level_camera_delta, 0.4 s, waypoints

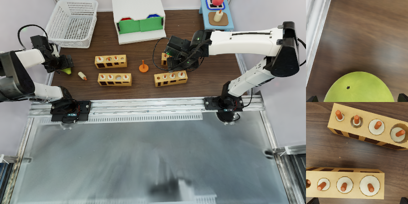R 129 616 454, -7 91 40, 98 -1 19, 89. L -515 709 527, -14 88 46, 95 0 30, 89. Camera 746, 0 92 39, 100 0 0

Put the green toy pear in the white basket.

R500500500500500500500 L500500500500500500446
